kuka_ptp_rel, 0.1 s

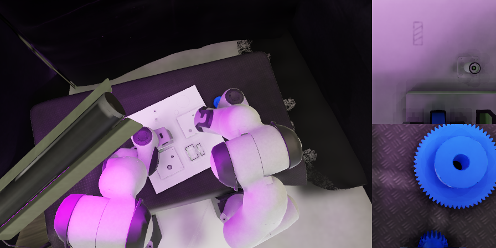R joints 8 24 -13 -146 26 168 7, 427 -328 24, 0 0 -100, 13 -99 0, 14. L joints -35 23 4 -145 -7 167 13, 391 30 31, 0 0 -100, 13 -99 0, 19. Camera 194 -61 1257, 20 -7 -98, -32 -95 0

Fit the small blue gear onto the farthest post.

R: GRIP(0.0)
L: PTP_REL {A1 -0.03, A2 -0.16, A3 0.04, A4 -0.12, A5 0.00, A6 -0.06, A7 0.02}
L: GRIP(23.7)
